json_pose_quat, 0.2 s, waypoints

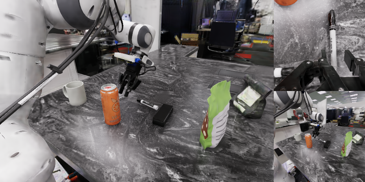R 477 152 33, -58 3 -81, 6 100 0, 38. Camera 15 -350 397, 66 59 -47, 65 -76 -3
{"arm": {"position": [0.477, 0.152, 0.033], "rotation": [0.305, -0.027, -0.952, -0.008], "gripper": 0.038}}

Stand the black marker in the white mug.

{"arm": {"position": [0.480, 0.153, 0.017], "rotation": [0.296, -0.025, -0.955, -0.009]}}
